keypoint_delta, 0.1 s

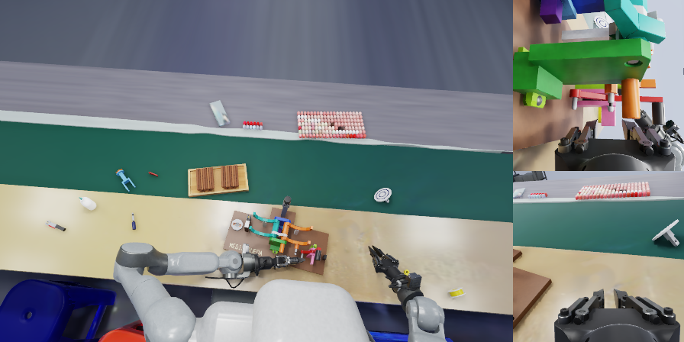R 479 1173 239, -20 59 78, 98 10 18, 17. L 191 1176 189, 99 9 8, 9 -100 -1, 38. Camera 1256, 1 90 45, 100 -1 0

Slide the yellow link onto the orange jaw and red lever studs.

R557521417573521502565518477 L500500500501496500500505500
